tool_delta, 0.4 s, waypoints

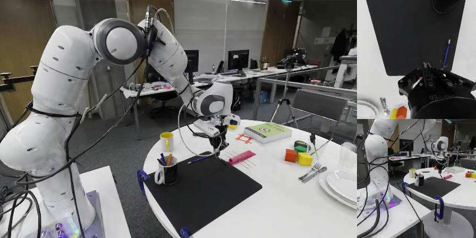R 167 475 743, -4 100 1, -48 -3 88, 7. Camera 578, -1 36 93, 100 3 0

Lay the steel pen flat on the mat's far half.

R534497559503497502494
